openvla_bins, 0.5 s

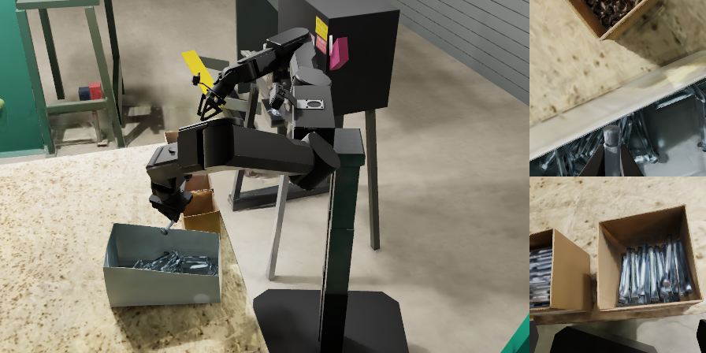R -218 -213 2107, -60 79 11, -21 -29 93, 99. L -249 115 1675, 1 69 72, 92 27 -28, 8. Base. Camera 1203, 0 -83 -56

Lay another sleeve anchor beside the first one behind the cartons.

128 128 128 128 128 128 253 90 104 163 127 184 170 0 128 128 128
